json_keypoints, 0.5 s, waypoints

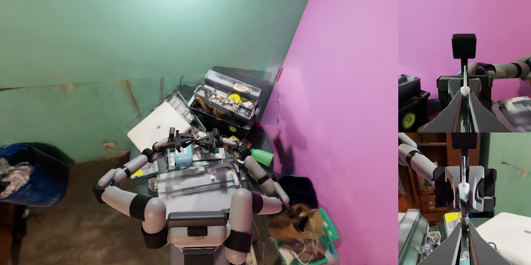R 433 -3 258, 0 100 7, 100 0 0, 7. L 432 9 293, -1 -98 21, -100 0 -1, 8. Camera -128 -7 1247, 53 -1 -85, -3 -100 -1
{"right": {"points": [432.7, -123.1, 248.9, 419.1, -3.4, 257.8, 446.2, -3.4, 257.7]}, "left": {"points": [432.8, 126.6, 267.4, 418.4, 9.4, 292.7, 446.0, 9.3, 292.9]}}

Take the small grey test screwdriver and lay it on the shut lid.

{"right": {"points": [431.0, -122.4, 251.3, 404.5, -2.4, 258.6, 459.3, -2.9, 258.7]}, "left": {"points": [432.1, 126.7, 267.5, 422.3, 9.5, 293.0, 442.3, 9.5, 292.9]}}
